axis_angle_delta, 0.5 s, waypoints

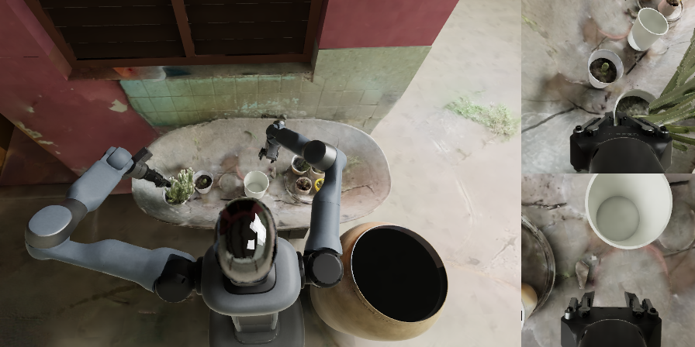R 650 -94 93, 15 14 -98, 23 96 17, 54. L 448 356 231, 9 -40 -91, -79 -58 18, 8. Camera -142 -18 1338, 50 -3 -87, -5 -100 0

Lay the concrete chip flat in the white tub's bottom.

right position: -1.4 -4.8 -5.0; rotation: -0.31 -0.03 0.95 12.5; gripper: 5.3
left position: 0.0 0.0 0.0; gripper: 0.0
